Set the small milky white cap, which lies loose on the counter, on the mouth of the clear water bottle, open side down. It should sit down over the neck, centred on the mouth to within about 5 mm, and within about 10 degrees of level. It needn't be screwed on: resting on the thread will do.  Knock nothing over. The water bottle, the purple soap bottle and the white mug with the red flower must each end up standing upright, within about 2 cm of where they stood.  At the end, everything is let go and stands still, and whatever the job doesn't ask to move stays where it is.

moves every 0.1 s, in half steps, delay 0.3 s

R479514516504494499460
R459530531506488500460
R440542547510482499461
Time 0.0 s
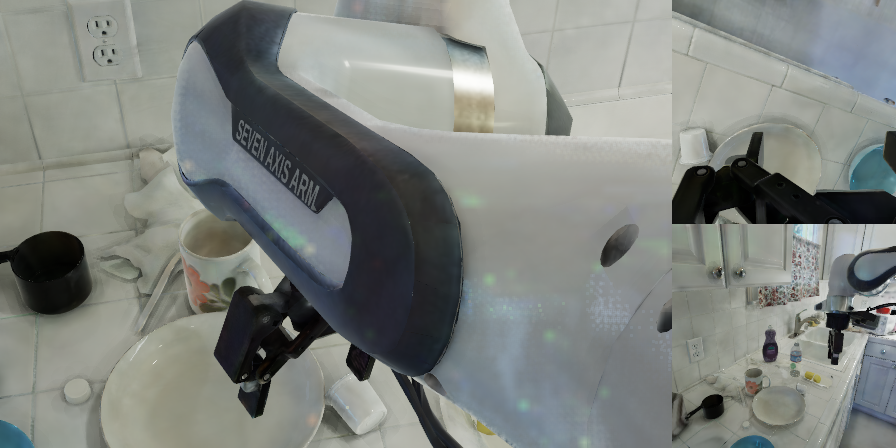C543 R492644357476596487420473446088e534557250

R429550554510478499471
R424550559510476499482
R423544563510476499492
R423540568511478501500
R423538570511478501500
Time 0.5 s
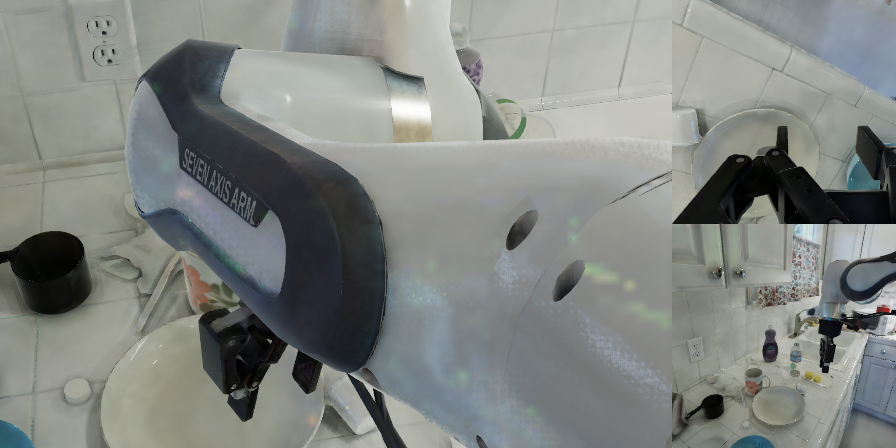C543 R485651362478597490424477439050e531557255

R423536570509478502500
R423538570509476502500
R421538570511476501500
R421540570511476501500
R419542569511478501500
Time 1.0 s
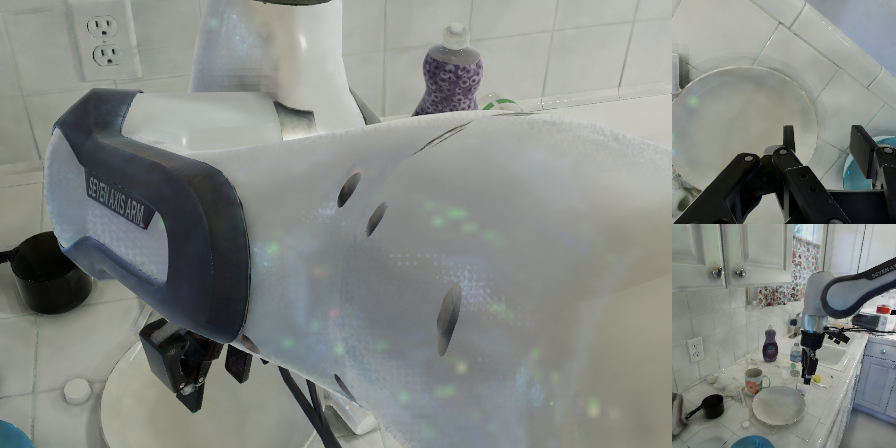C543 R474659370480598494432482429046e525558266

R421542568511478501500
R421544570511478501500
R423546570511476501500
R423548570511476501500
R425548569511476501500
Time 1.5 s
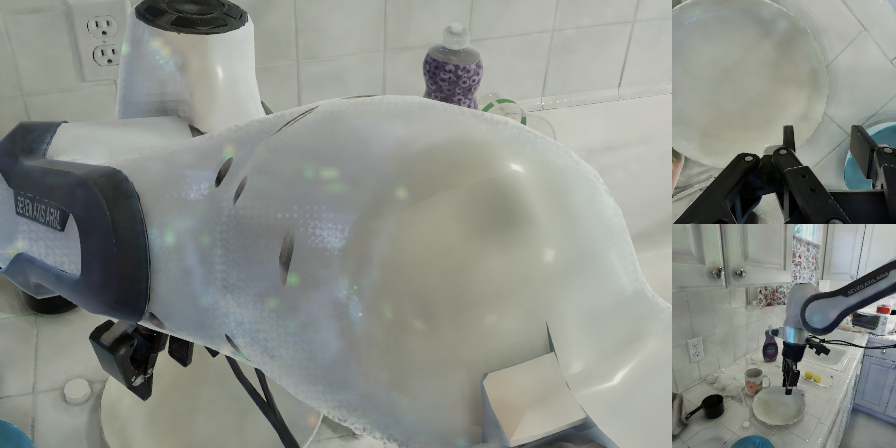C543 R461667380481598498443487419046e518562277

R425552569512476499500
R427554569512476499500
R432552565512478499500
R448538553510482499500
R457534548508488498500
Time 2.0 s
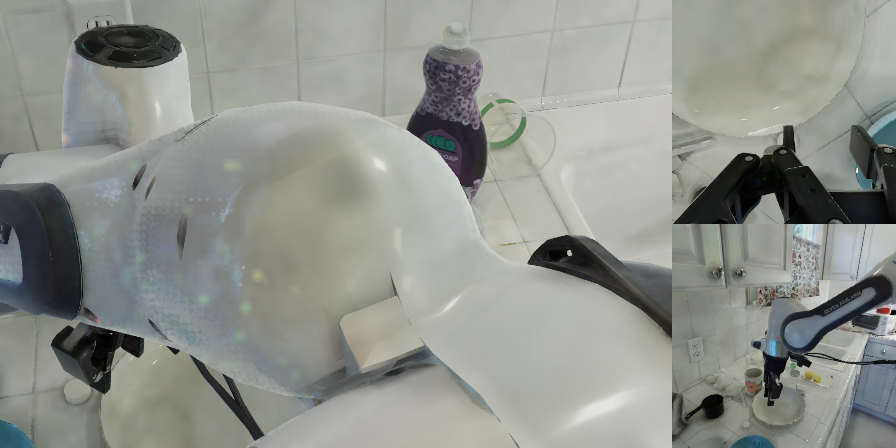C543 R447677391481598502456493411046e509569289

R464528543506492498500
R467524540504494499500
R470522535504494499500
R473518532504494499500
R476516529504494499500
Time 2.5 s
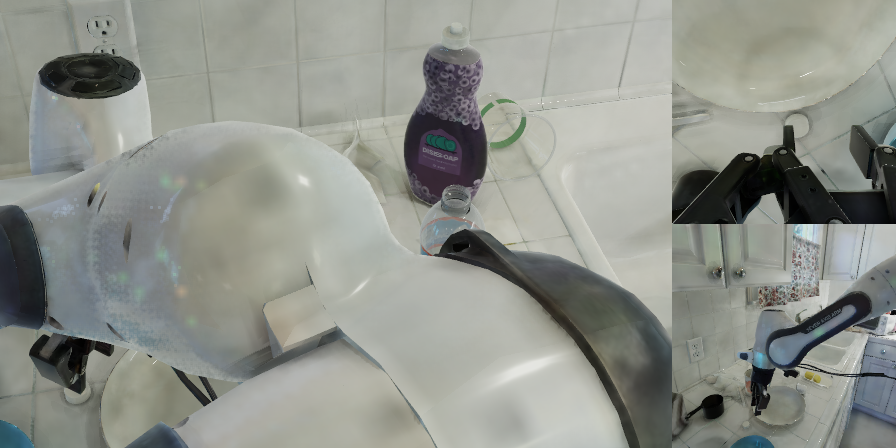C543 R439685397481598504462497407046e504575296

R478512526
R480512526
R480512526
R481512523
R485508521
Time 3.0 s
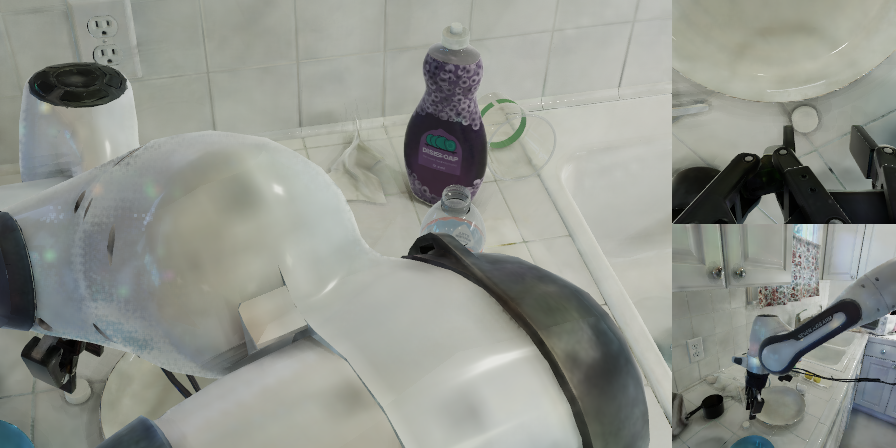C543 R435689400480598504464497407046e501579300

R488504518
R489500515
R491498515
R492498510
R496500507
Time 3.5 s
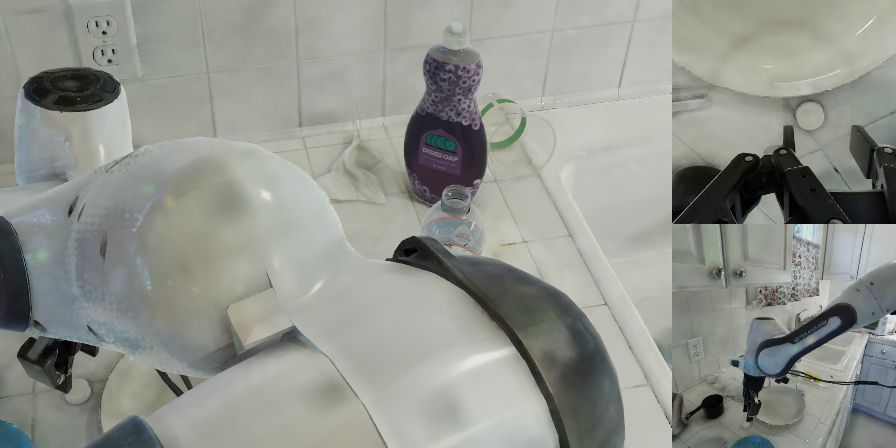C543 R433691401480598504464497407046e500581301

hold
hold
hold
hold
hold
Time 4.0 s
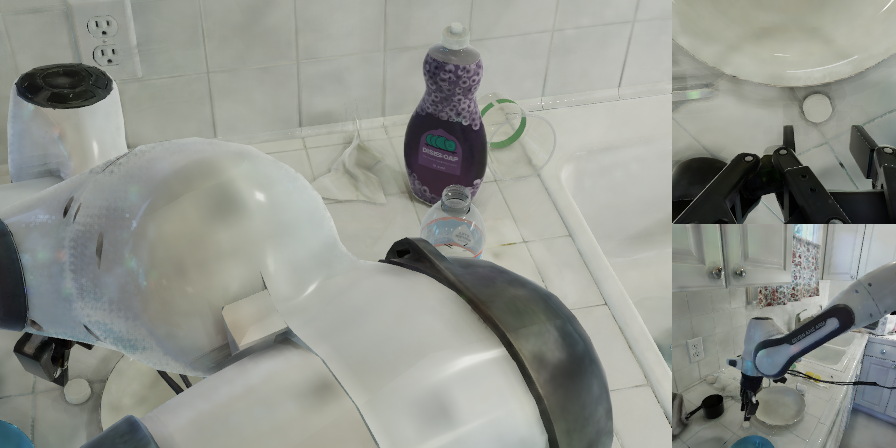C543 R432691403481598506465499406046e499583302

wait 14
R499518496
R497534497
R495542495
R493548498
R492546500
R493540504
R491534504
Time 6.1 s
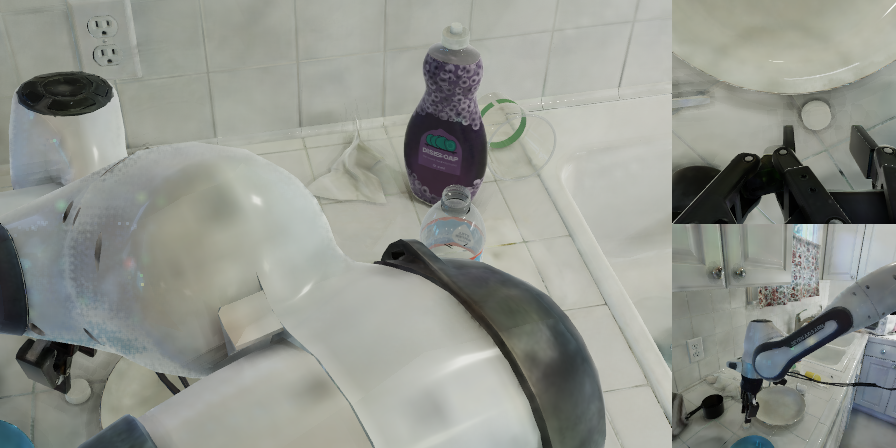C543 R432693403481598504465498406046e499583303

R491530504
R491524504
R493520504
R493520506
R493520506
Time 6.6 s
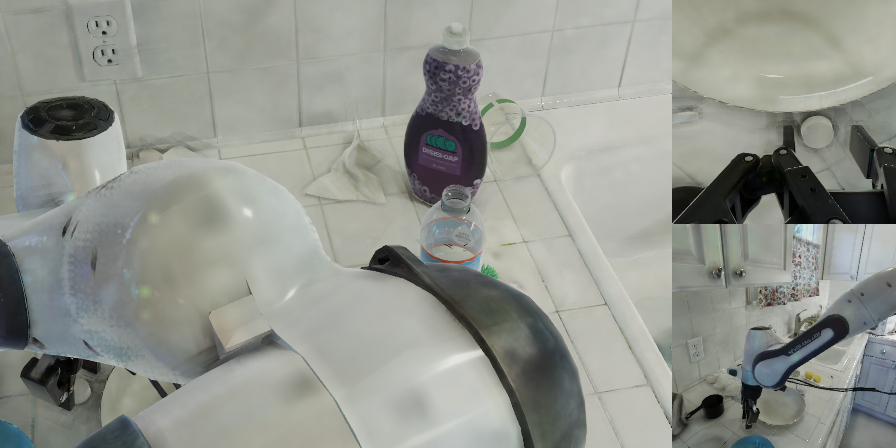C543 R432699402482598503465497406046e498586305

R493522506
R493520504
R493516504
R493512504
R493510504
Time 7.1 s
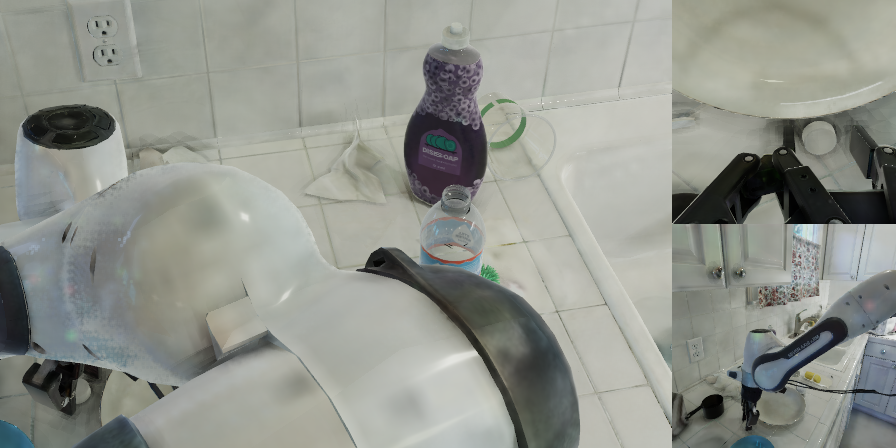C543 R432701402482598503465497406046e497586305

R493510504
R494510502
R496508501
R499508498
R499508498
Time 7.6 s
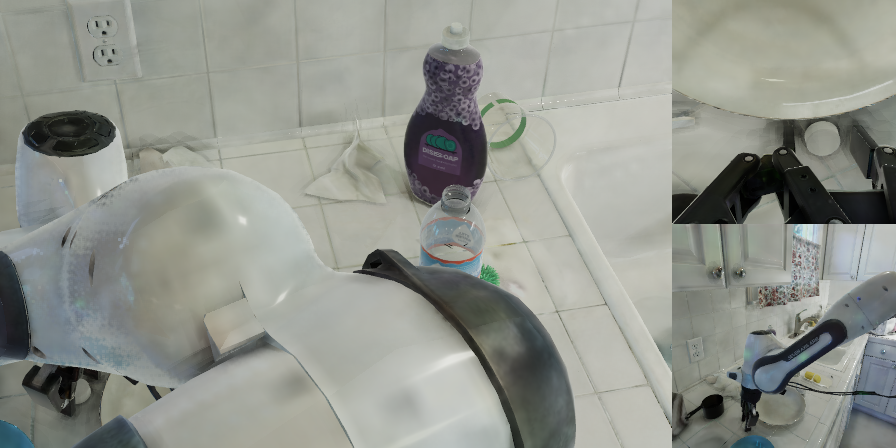C543 R432702403482598505465498406046e497587305

R499506496
R499506496
R499502498498500501460
R501496498498500501460
R501496498498500501460
R505494495498500499467
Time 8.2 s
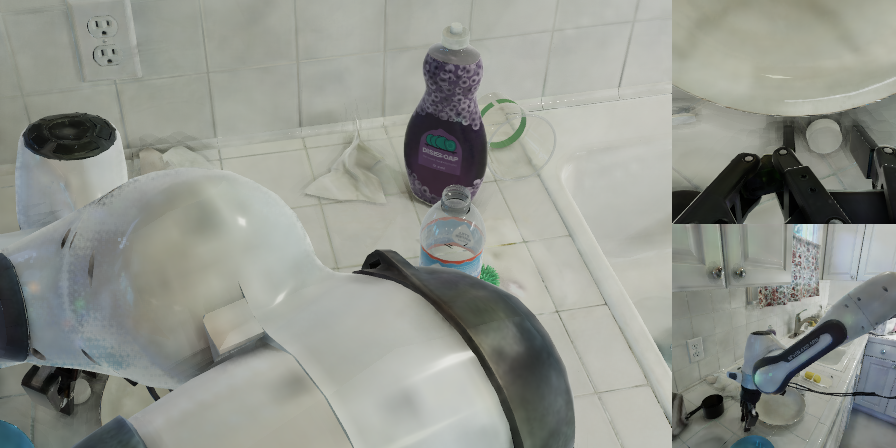C543 R431702403481598506465499406045e497587305

R505494495498500499475
R505494495498500499475
R509462496498500499475
R514430496
R529388499
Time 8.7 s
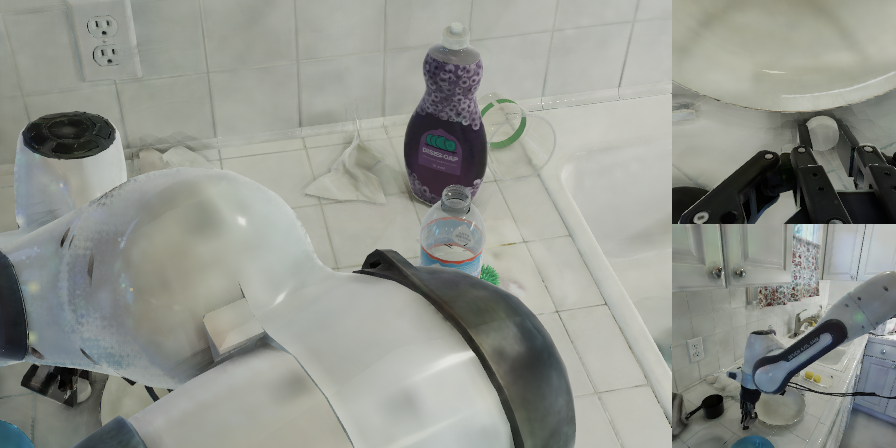C543 R431702403481598506465499406025e497586305

R546352501
R570338507
R589338508
R606356510
R617370511
R625388511
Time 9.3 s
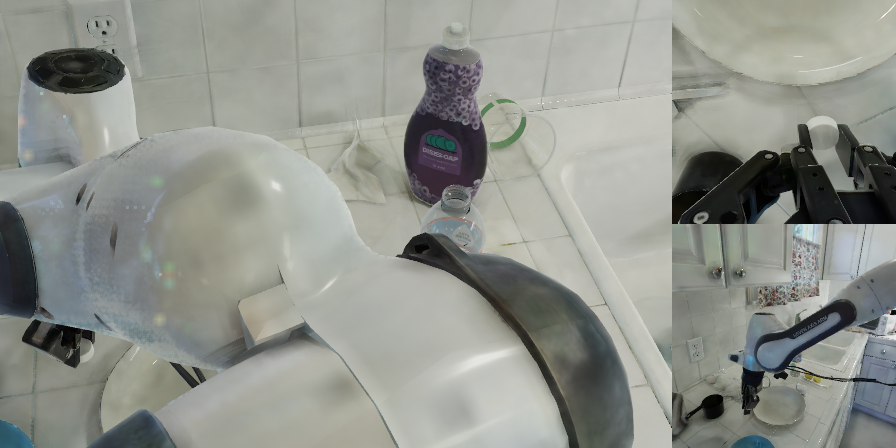C543 R435685405480598506465499406025e502580301

R631398510
R619414506
R608426503
R598434502
R565450496
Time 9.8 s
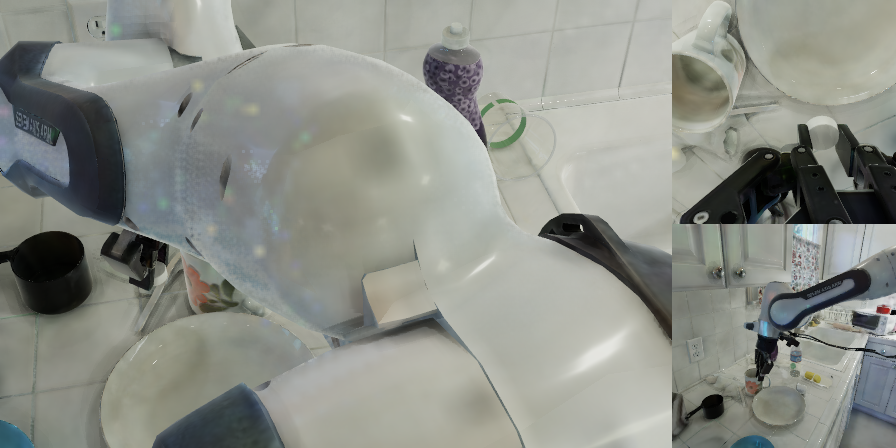C543 R454666410480598507465499406025e510573296

R565452496
R570452498
R585448503
R568452501
R573450502
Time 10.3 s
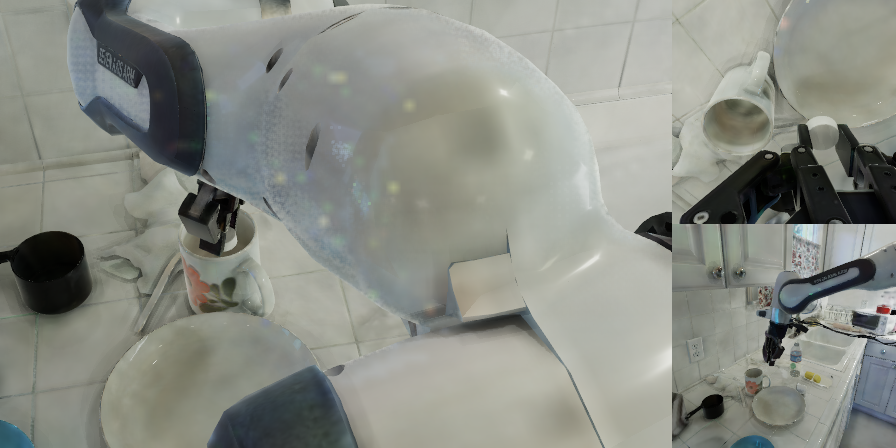C543 R472658413481598507465500406025e516570294

R576450505
R585448509
R566454506
R570456507
R574456506
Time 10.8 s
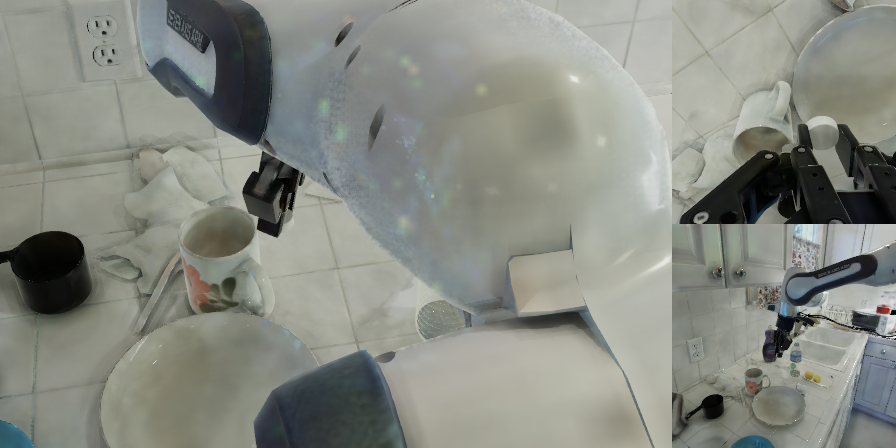C543 R486653415481598506466500406025e519569293

R585454509
R566458506
R570460509
R575462510
R580464512
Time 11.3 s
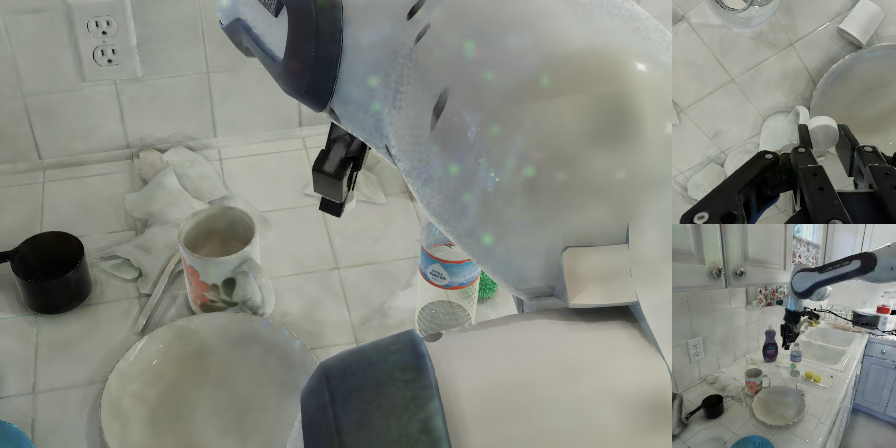C543 R500650417481598506465500406025e523569293

R567468512
R559472514
R551478514
R545480513
R540480512
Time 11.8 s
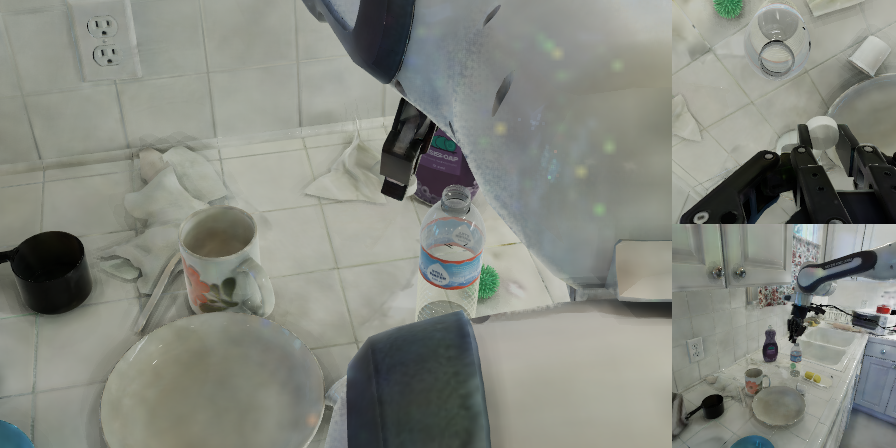C543 R512647419481598507465500406025e525569294

R536478511
R531478508
R527478508
R526478506
R524478506
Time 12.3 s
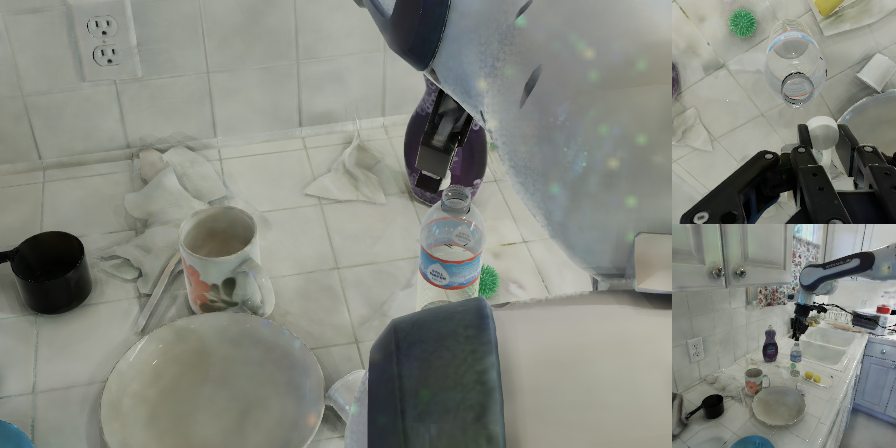C543 R520647420481598506466500406025e527570295

R526478506
R520478505
R516480504
R509480504
R507480502
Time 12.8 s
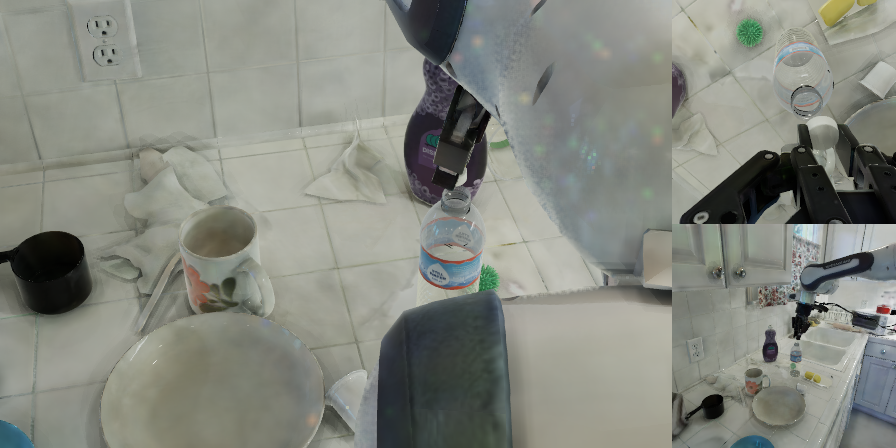C543 R524646421481598506466500406025e528571296

R507480502
R507480502
R507482502
R505488503
R502494501
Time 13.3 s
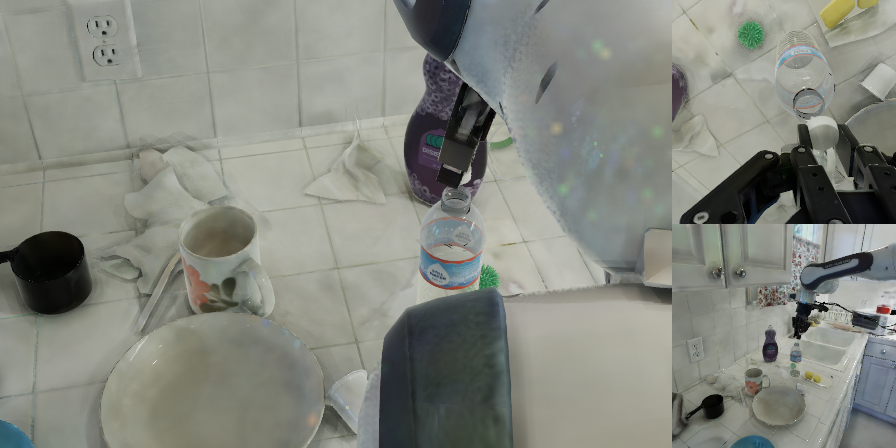C543 R524646422481598506466499406025e528571297

hold
hold
hold
hold
hold
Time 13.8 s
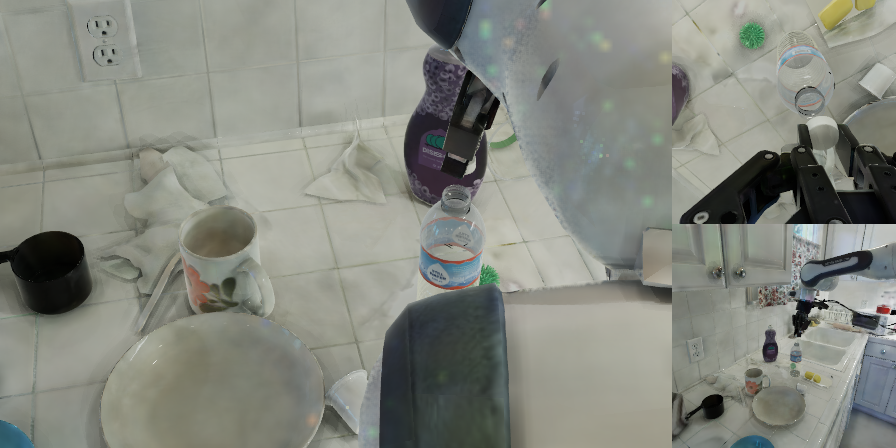C543 R525644422481598505466498406025e528572298

hold
R500516500
R498528501
R499536502
R499538502
R501536502
R501530502
R500526500
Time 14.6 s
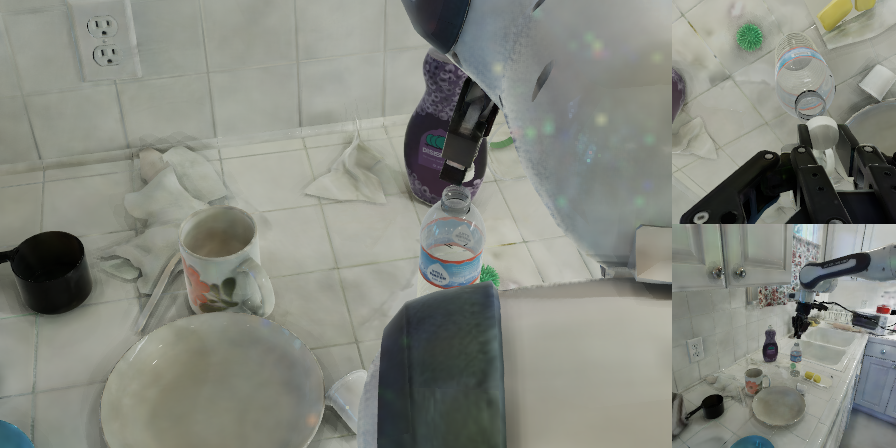C543 R525646422481598503466497406025e528572299

R500522500
R498520499
R498520499
R498520499
R498520499506498500490
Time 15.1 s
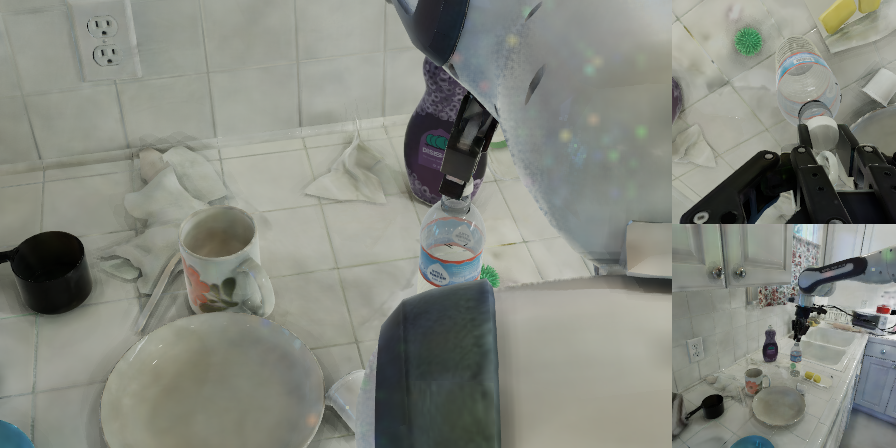C543 R525651422481598503465496406025e528573300

R498518499506498500490
R498514499
R497510497
R495508497
R495506497
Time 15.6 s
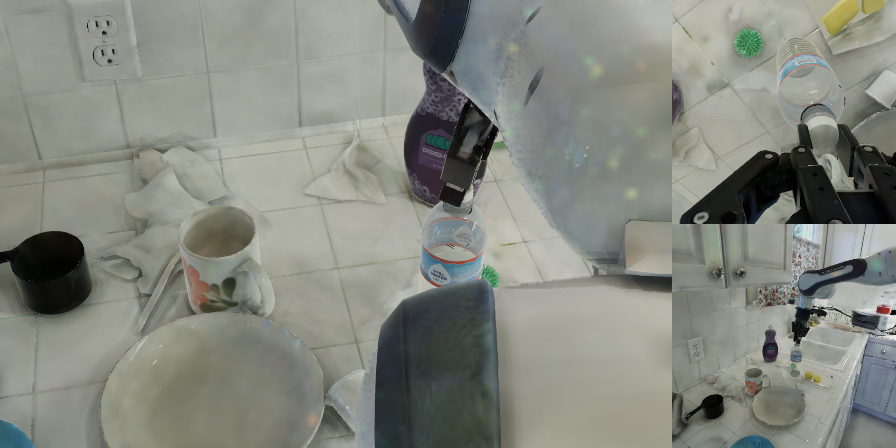C543 R526653423481598503465496407025e528573300

R495506497
R497506495
R496506493
R497506490
R498506492
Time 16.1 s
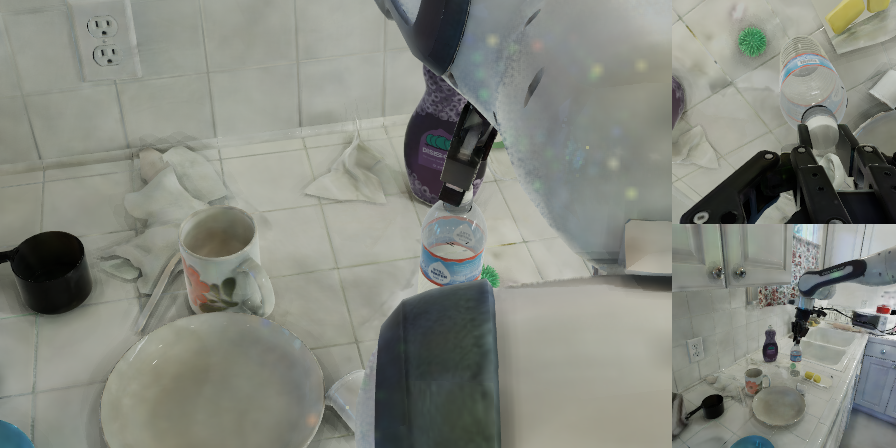C543 R526653423481598505465498406025e528573300

R501504496
R501504496
R499504498
R499504498
R500504500
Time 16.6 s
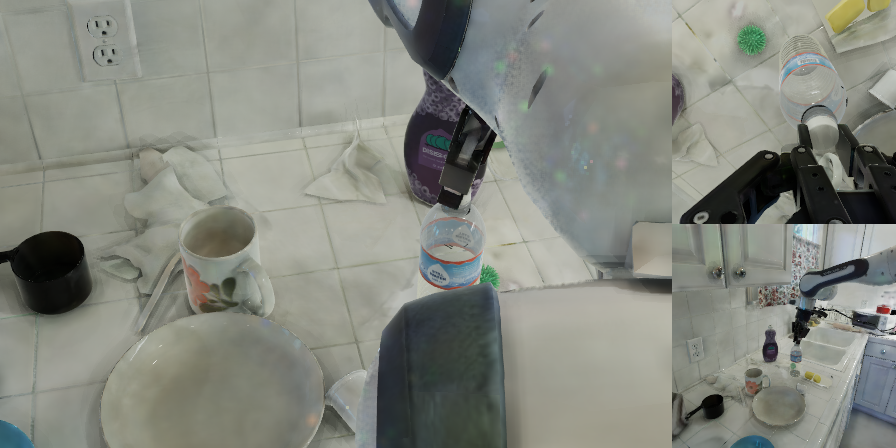C543 R525653423480598506465499406025e528572299

R500504500498500499525
R500502500498500499525
R500502500498500499525
R501498502499500498518
R507476504499500498508
R514458505
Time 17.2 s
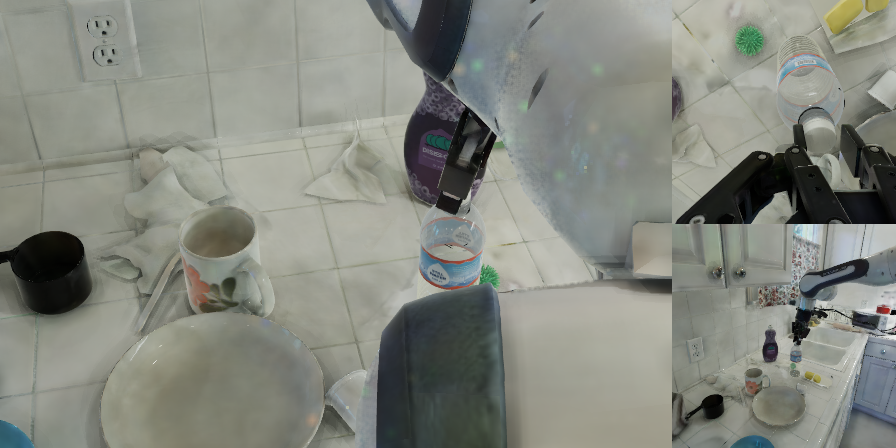C543 R525654422480598505466498406037e528572298

R531436498
R546418488
R556426483
R555442482
R547462484
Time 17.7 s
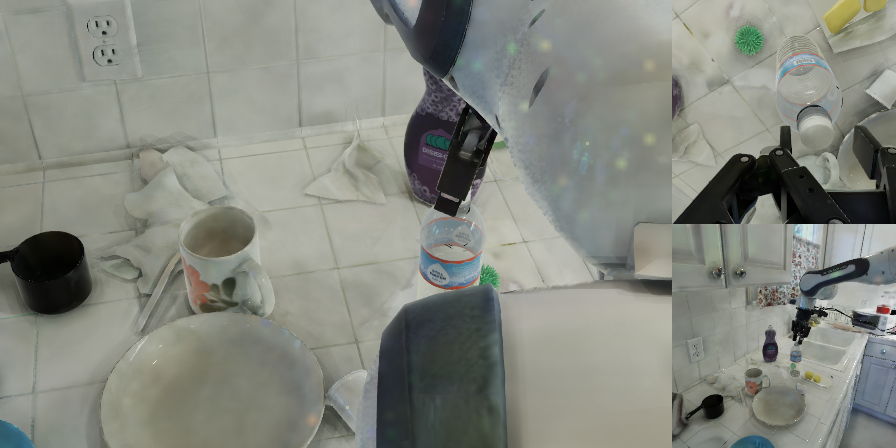C543 R526652422480598506466499406050e528572298

R538474486
R530480488
R528480489
R528478489
R529478486
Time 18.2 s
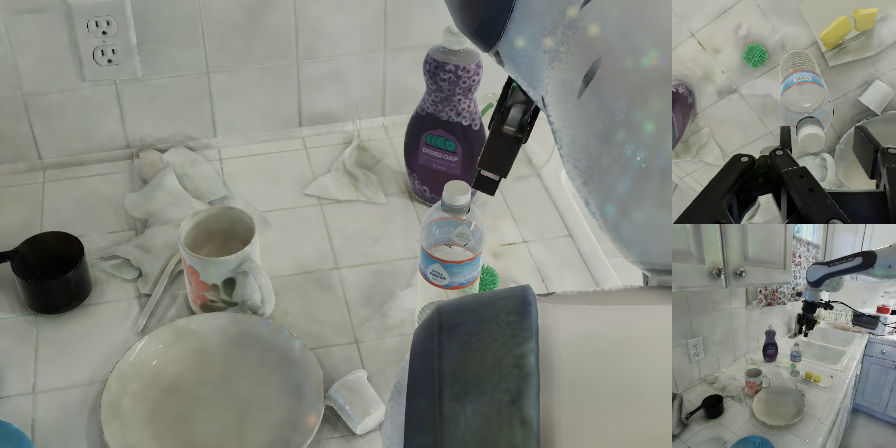C543 R533644419480598506465499406050e530570295

R528478487
R522480488
R516482490
R513484493
R511484493
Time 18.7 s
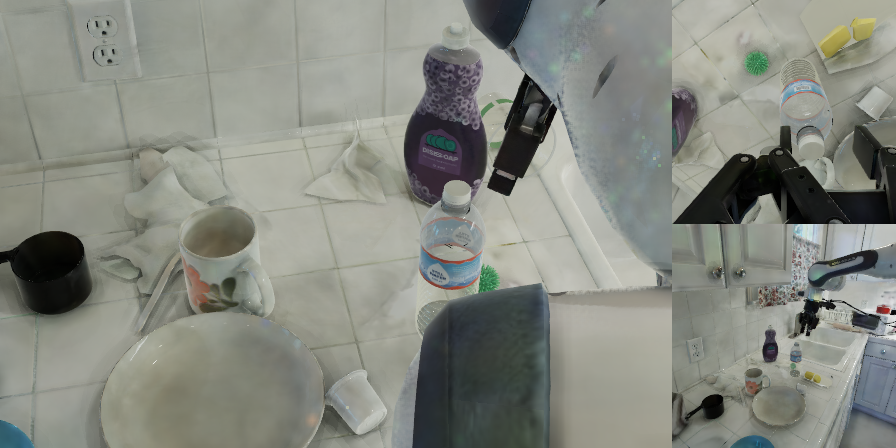C543 R536644419480598506465499406050e531570295

R511484495
R508488498
R504492501
hold
hold
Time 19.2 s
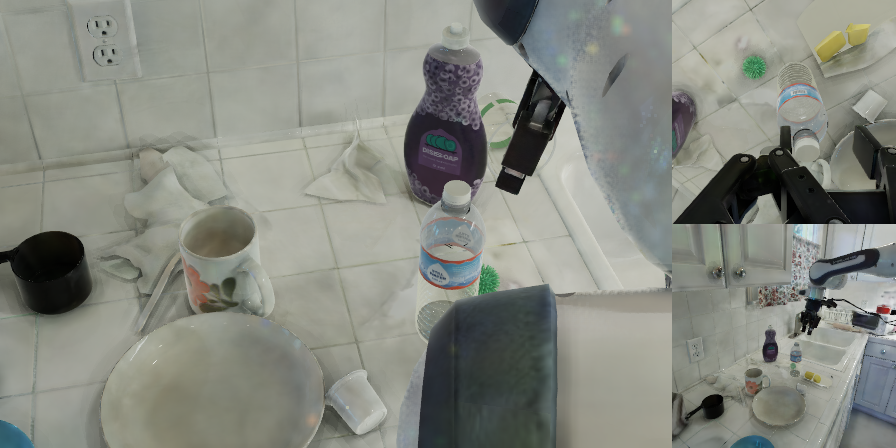C543 R537642417481598505465498406050e531569294

R499504504
R499504504
R499504504
R499504504
R499504504
R499504504
R499502504
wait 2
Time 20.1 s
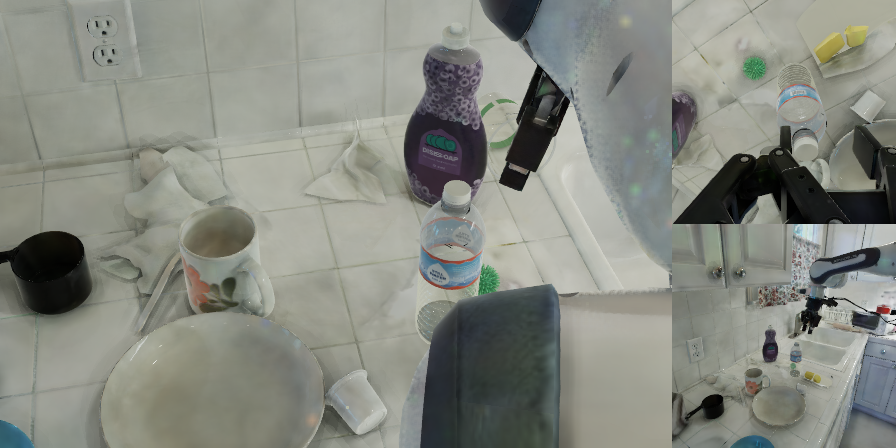C543 R538641417481598505466498406050e532569294

hold
hold
hold
hold
hold
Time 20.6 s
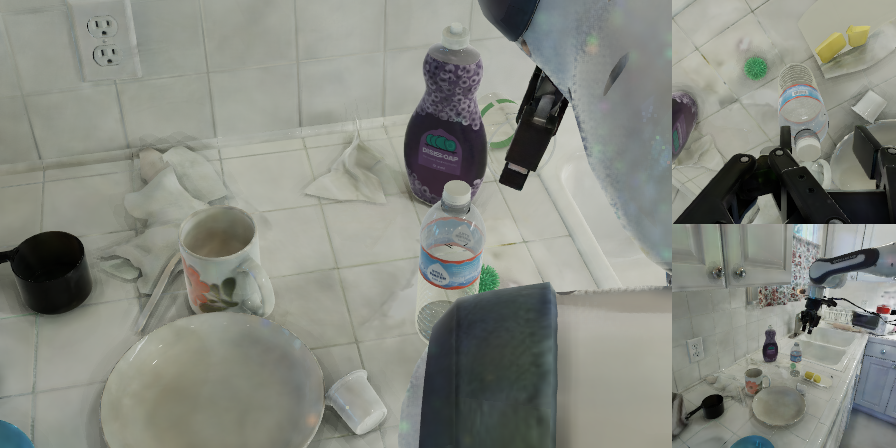C543 R538641418481598505466498406050e532570295

hold
hold
hold
hold
hold
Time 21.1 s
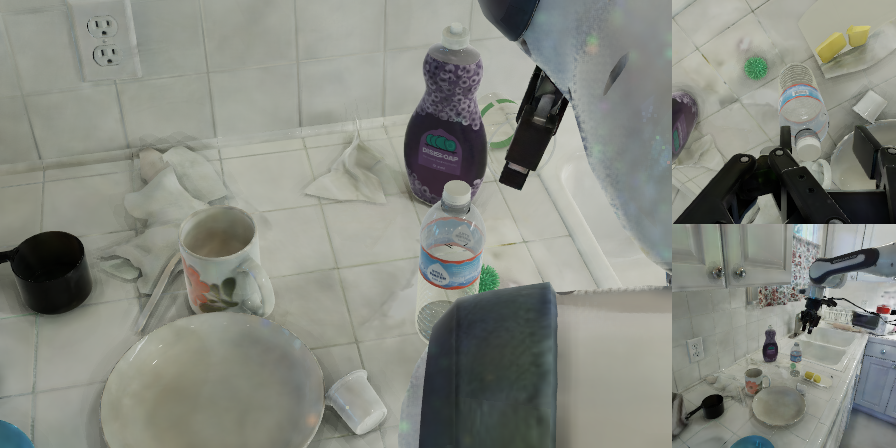C543 R538641418481598505466498406050e532570295

hold
hold
hold
hold
hold
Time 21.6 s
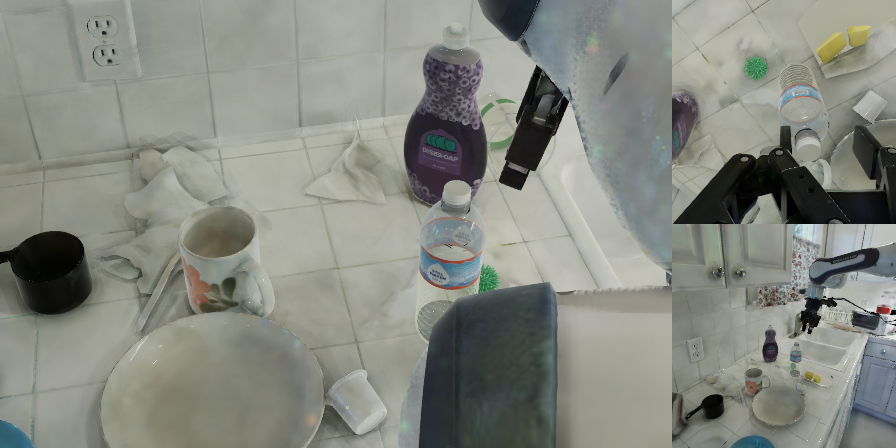C543 R538641418481598505466498406050e532570295

done
